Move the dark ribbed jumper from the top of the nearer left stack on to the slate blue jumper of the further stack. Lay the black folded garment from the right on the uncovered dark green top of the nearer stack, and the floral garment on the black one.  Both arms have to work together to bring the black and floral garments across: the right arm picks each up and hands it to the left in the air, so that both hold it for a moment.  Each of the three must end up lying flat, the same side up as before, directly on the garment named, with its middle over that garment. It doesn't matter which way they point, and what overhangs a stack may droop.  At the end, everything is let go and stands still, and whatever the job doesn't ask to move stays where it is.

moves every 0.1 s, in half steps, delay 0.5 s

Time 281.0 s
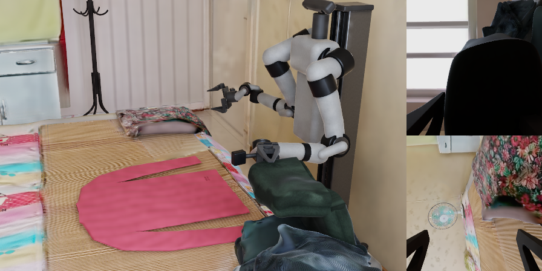C521 R508688854408523531522597493090e602672774 L549657581499499400502600499056e618671666

L490558497
Re484500491 L497548495500500500490
Re484500491 L500540494
L499536497500500500490
L497526497
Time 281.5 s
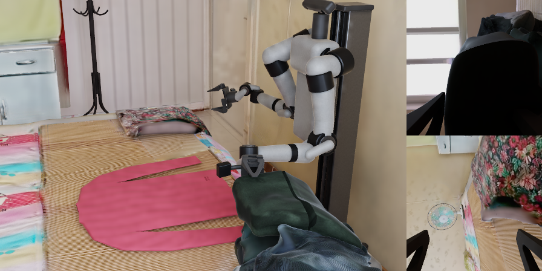C521 R508688854408523532522597492090e600672773 L537670579498506400502600506056e606669667

L497520495
L497518497
L499518497
L501514498
Re487500494 L501512498
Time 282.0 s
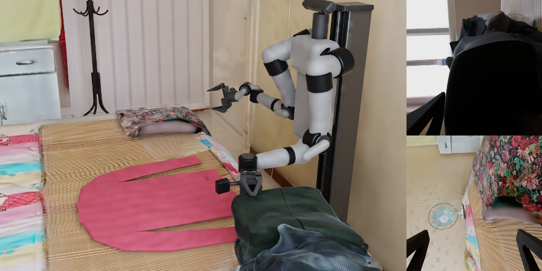C521 R508688854408523532522597493090e598672772 L536683579498508400502600508056e602670671

Re489500494 L501512498
L501510498
L501512498
L501510498
L501510498
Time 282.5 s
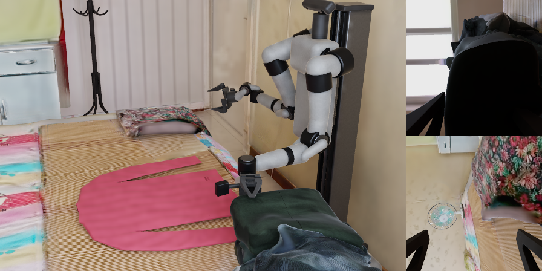C521 R508688854408524531522597493090e598672771 L536684579498505400502600505056e601669672

L500508500
L502508501
L502506501
L502506501502500501516
L502506501502500501516
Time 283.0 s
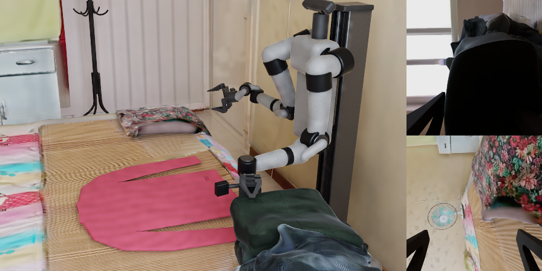C521 R508688854408523532522597492090e597672771 L536684578498506400501600506056e600669672

L502504501502498501515
L502490501
L501488498
L499488497
L499492497
L499494502498500499518
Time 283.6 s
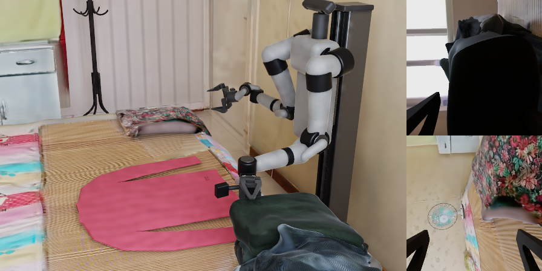C521 R508688854408523532522597492090e597672771 L536686578497509400501600509069e601669672

L499494504500502500518
L498498518500506500513
L496500532500508500500
L494502551501514498500
L493498559502518501500
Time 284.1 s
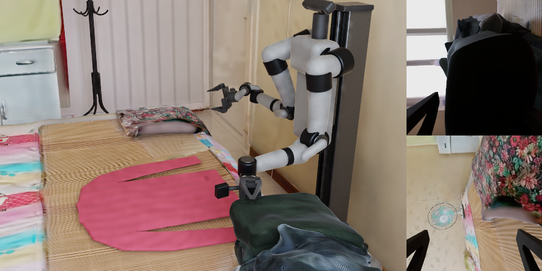C521 R508688854408523532522597492090e596672771 L536687578498509400501600509074e601669672

Re487500494 L493494554503522499500
Re485500493 L488494542506524496500
L487488525503518497500
L484484516501516498500
L483486513503516499500
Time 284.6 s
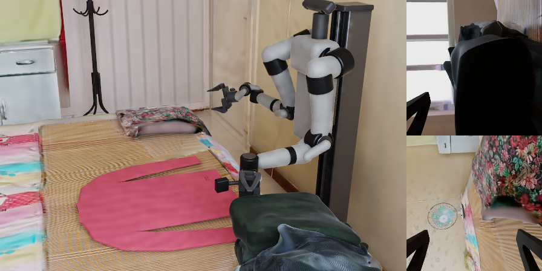C521 R508688854408523532522597492090e596672771 L534685585491508401501600508089e606671674

L484486511503516499500
L484490510503512499500
L486494510501510498500
L488494511501510498500
L489494509503510499500
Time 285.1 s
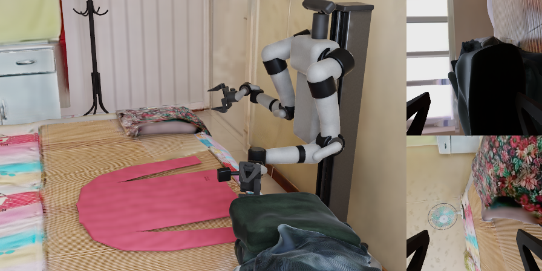C521 R508688854408523532522597492090e595672770 L532681592477511403503599510089e616673674

Re487500494 L489496509503508499500
Re485498493 L489496509503508499500
L491498510501508498500
L493500508
L496506507
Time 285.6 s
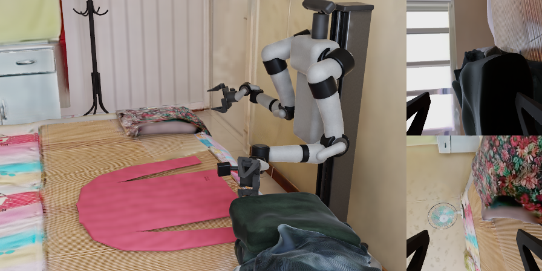C521 R508688854408523531522597492090e595672770 L530678593470512405504599511089e619672671

L496504507
L496504507
L496504507
L496502505
hold
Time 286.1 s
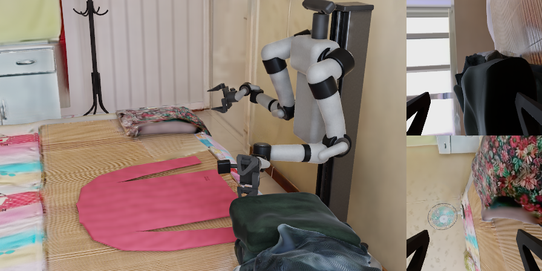C521 R508688854408523532522597492090e593672769 L529677594467512407505599511089e620672670

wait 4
R505506504500502500500 L496494501502504501500
R508510509500504500500 L491488503502508501500
R517524518499508497500 L480474508502518501500
R525530525499510497500 L472468514504526499500
R533540534501514498500 L467464525502532501500
R539546542501516498500 L467462529499534502500
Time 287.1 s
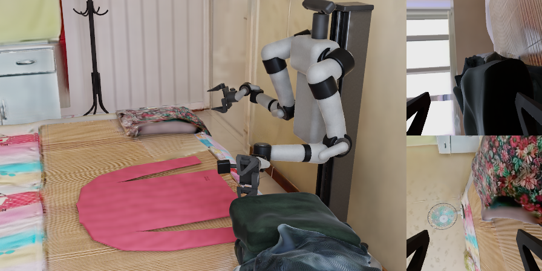C521 R508688854408523532522597492090e593672769 L528677595465513407506599511089e621672670

R538552540501516496500 L469468538499536502500
R530548537501514496500 L468470540497538503500
R514548528501512498500 L467472544496538505500
R502552520501510498500 L467470542494536504500
R491554510501508498500 L467466544496538505500
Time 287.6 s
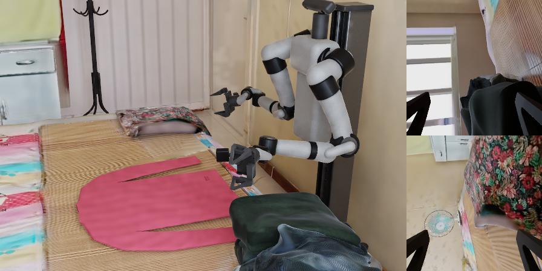C521 R513696858411526537524597489090e594672769 L521669600446514417507599512089e626670665

R488552511502506501500 L467464544496538507500
R483540507502504501500 L470468541496534507500
R485526508 L472474533496528505500
R487514508504504501500 L478472522496522505500e498482468
R489506507 L487476508497512503500e497488478
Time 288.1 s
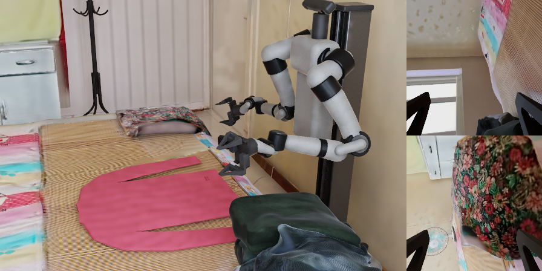C521 R519711865417530547526595485090e594672771 L512662612420512441508599508089e633667659

R489502501 L490478505497510503500
R491500503 L488482511499512504500
R492500504 L486480510499512504500
R492500504 L488480504496508505500
R492498504 L492482499496506505500
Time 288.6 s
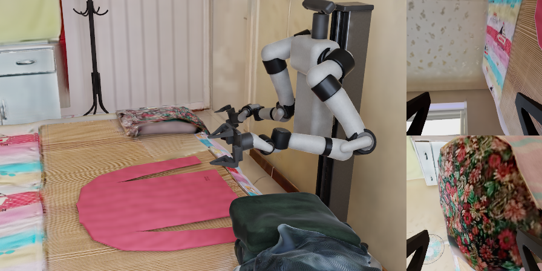C521 R518720867419531550526595484090e593672773 L505658622407509463508600505089e635663652

R492498504 L494488500499504504500
R492496504 L494486498499504504500
R492496504 L492486499499506504500
R493494502 L492486498499506504500
R493494502 L495486496
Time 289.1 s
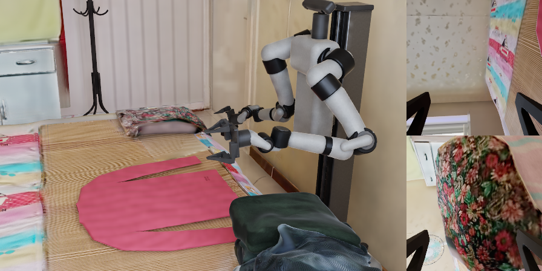C521 R518722867419530551526595484090e592672774 L502655626404507472507600503089e635662650

R493496502 L497488495
R496496501 L498490493
R497496501 L498490493
L498490493
L498492493
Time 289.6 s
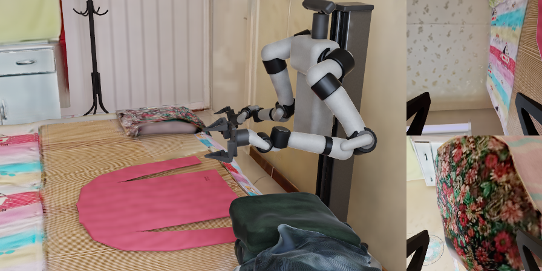C521 R517722867419530551526595484090e592672774 L501654627403507478506600502089e634661648

L500494494
L500496494
L501498496
hold
hold
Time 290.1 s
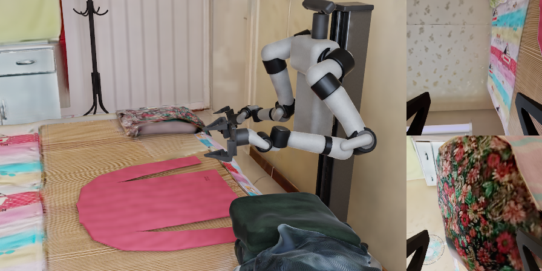C521 R517722867419530551525595485090e592672775 L501653627403506478506600502089e634661648

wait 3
R497502503
R492502506
R477500511
R465500516
R455496523
R451494528
R448494529
R448496529
R448494529
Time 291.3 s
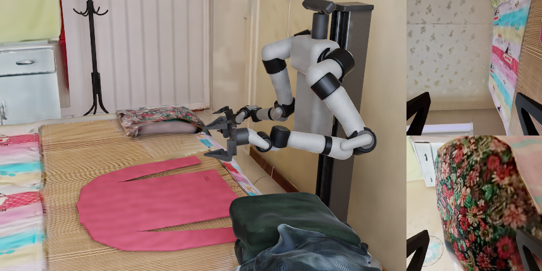C521 R515723869420530551526595484090e590671777 L501653627403505478505600501089e634661648

R448492531
R453490529499500502500
R460490527
R470490520
R477488513
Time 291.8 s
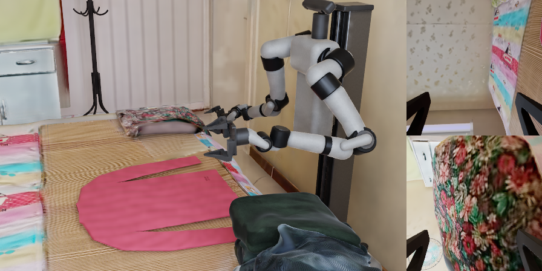C521 R504724875419531551526595484090e582667786 L501653627403505478505600501089e634661648

R487490508501500504460
R492492504501500503460
R496494501499500502460
R498498499500500500460
R501504498498500499460
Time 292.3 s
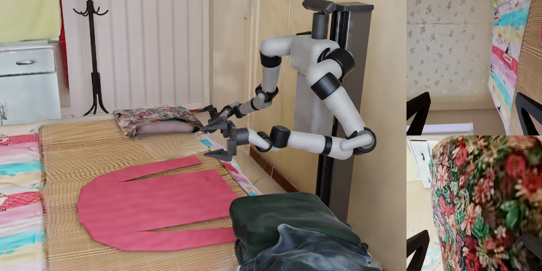C521 R496724880419531550526595484090e572659795 L501653627403505478505600501089e634661648

R505516491497500497460
R509522490496500494460
R509520490496500494460
R507518492497500495460
R508510488497498497490
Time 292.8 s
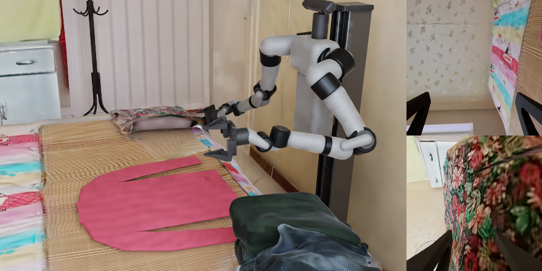C521 R493719882418526551522597486042e570658796 L501653627403505478505600501089e634661648

R509500486498496499490
R512478483501494503490
R511456478504492506490
R509434473505490510490
R505416472506490515461
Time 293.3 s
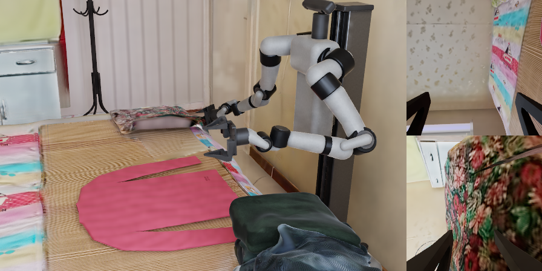C521 R492719882418526551522597486041e570658796 L501653627403505478505600501089e634661648

R497406465508488515463
R487394458508486515464
R474384445507482517464
R469376439506480519490
R471378436505480516490
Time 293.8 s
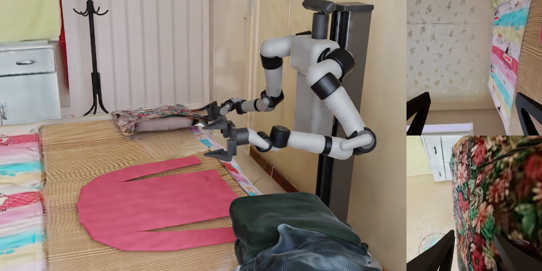C521 R496712876415524547521597488037e578665788 L501653627403505478505600501089e634661648

R472380432505480516490
R470378431505480516490
R466376430506480519490
R470380438507482517490
R474390443505484516490
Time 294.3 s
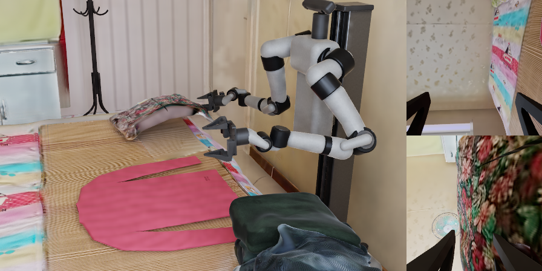C521 R493692863408517536516599493036e583669778 L501653627403505478505600501089e634661648

R485412463504490514490
R489436475505492510490e577502561
R499462496507496504490
R496466499504498506490
R488460492503496509490
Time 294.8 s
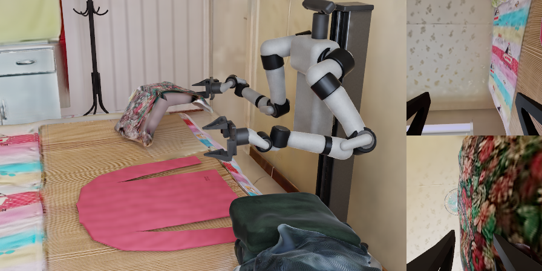C521 R487670846403510520509600497036e583670772 L501653627403505478505600501089e634661648

R489460494503496509490
R491464495504498508490
R491466495504498508490
R492472498502498507490
R496484501
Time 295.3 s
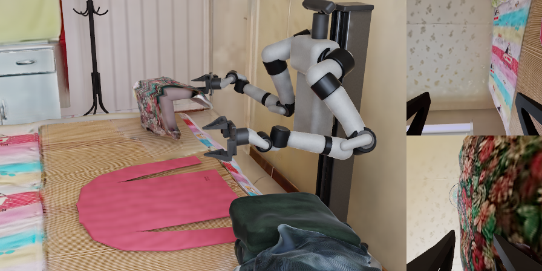C521 R487665842402508517508600497036e594671779 L501653627403505478505600501089e634661648

R497490501e491500495
R498494499e492502493
hold
hold
R504502501
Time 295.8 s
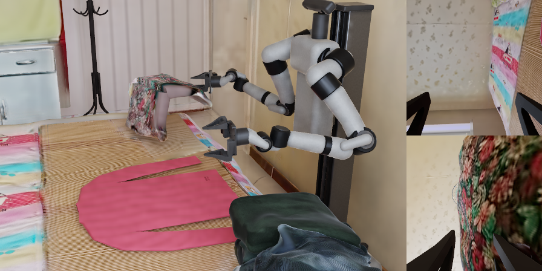C521 R486661841401506516506600498036e594671780 L501653627403505478505600501089e634661648

hold
hold
hold
hold
hold
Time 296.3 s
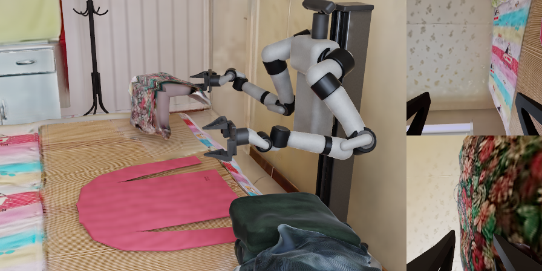C521 R485660841401505516505600498036e593671780 L501653627403505478505600501089e634661648

hold
hold
hold
hold
hold
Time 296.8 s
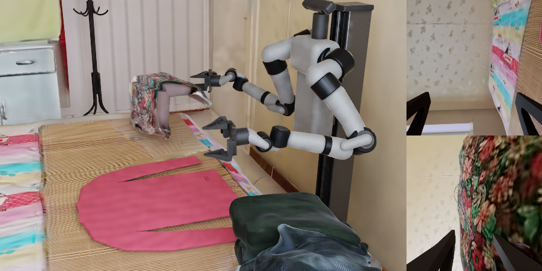C521 R485660841401504516504600498036e593671780 L501653627403505478505600501089e634661648

hold
hold
hold
R495498490
R490494478502496501490
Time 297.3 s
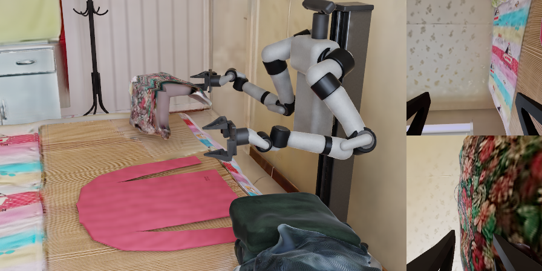C521 R485660841401504516504600498036e593671780 L501653627403505478505600501089e634661648

R478486451501490503490
R468482431501484504490
R474484443499488504490
R477484448499490502490
R474486439499488502490
R468480424501482504490
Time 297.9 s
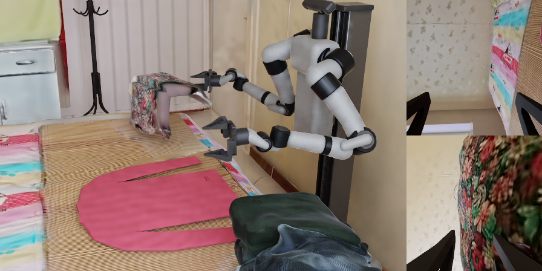C521 R485659839401504514504600500036e594671780 L501653627403505478505600501089e634661648

R478482451501488504490
R478480453501490504490
R470478438501486504490
R464474419499482504490
R475478448501488503490
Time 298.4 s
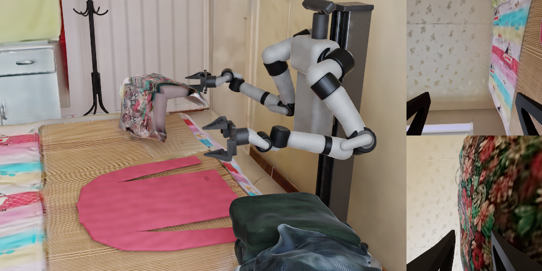C521 R479657825400502504502600500036e596671780 L501653627403505478505600501089e634661648

R479480455501490503490
R476484444499488504490
R469478422501484504490
R477476448501490504490
R480478451501492504490
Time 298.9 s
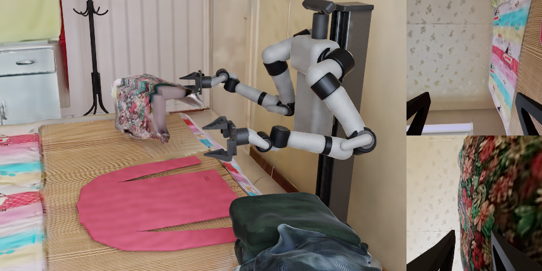C521 R473653811400500492500600500036e594671781 L501653627403505478505600501089e634661648

R480482439499490502490
R475478416499486502490
R485478449501490503490
R490484453501492503490 Le499506510
R491486438499492502490 Le499508510
